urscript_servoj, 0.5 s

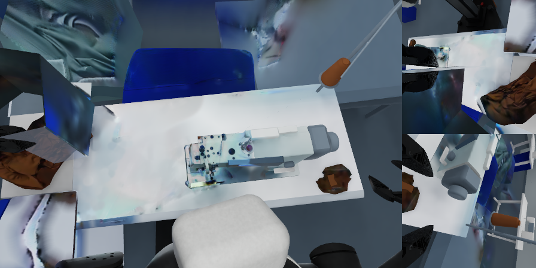R joints 18 -23 -66 -109 5 27 95, 278 -559 246, 72 38 -58, 48 -88 3, 92. L joints -10 131 -33 -90 -114 17 75, 348 487 421, 8 -43 -90, 98 19 0, 4. Camera 148 33 1091, 30 -1 -95, -3 -100 0
servoj([0.3072, -0.3951, -1.1517, -1.9034, 0.0845, 0.4737, 1.6613]) # right
rq_move(0) # right
servoj([-0.1702, 2.2858, -0.5794, -1.5791, -1.9816, 0.2918, 1.3137]) # left
rq_move(243) # left

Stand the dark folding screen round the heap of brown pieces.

servoj([-0.1734, 2.2893, -0.6146, -1.5733, -1.9844, 0.3473, 1.3169]) # left
rq_move(255) # left
